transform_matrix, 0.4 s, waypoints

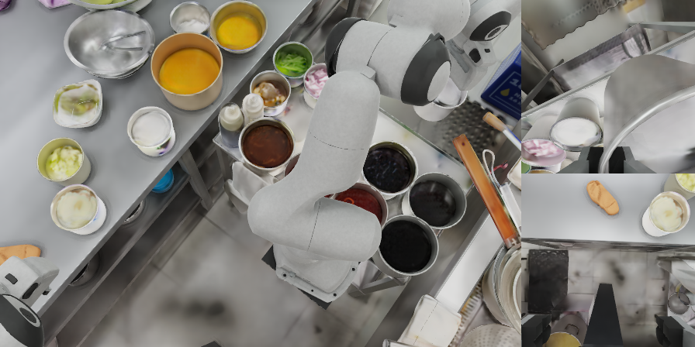R -326 -233 357, 0 1 -100, -4 100 1, 78. L -5 803 165, -16 -48 -86, 89 -44 8, 3. Camera 31 27 1306, -18 23 -96, 78 62 0
right matrix: -0.999 -0.041 0.004 -0.326 -0.041 0.999 0.013 -0.233 -0.004 0.013 -1.000 0.357; gripper: 0.078
left matrix: 0.419 0.894 -0.158 -0.005 0.760 -0.440 -0.478 0.803 -0.497 0.080 -0.864 0.165; gripper: 0.003

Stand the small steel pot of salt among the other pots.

left matrix: 0.038 0.997 0.073 -0.094 0.865 0.003 -0.501 0.691 -0.500 0.082 -0.862 0.193; gripper: 0.000
